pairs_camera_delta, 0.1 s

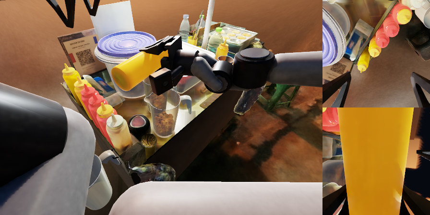R -39 -125 387, -88 -19 44, -16 -74 -65, 56. L -182 -209 329, -17 66 73, -21 70 -68, 88. Base. Camera 499, 0 -70 -71

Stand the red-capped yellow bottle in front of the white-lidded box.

R: position x=+1 y=+3 z=+4 rotation rx=-21.9 ry=-4.2 rz=+10.4 grip=-41 | L: position x=+0 y=+1 z=+0 rotation rx=-0.1 ry=+0.0 rz=-0.1 grip=+2 | base forward=+0 left=+0 turn_left=+0.0
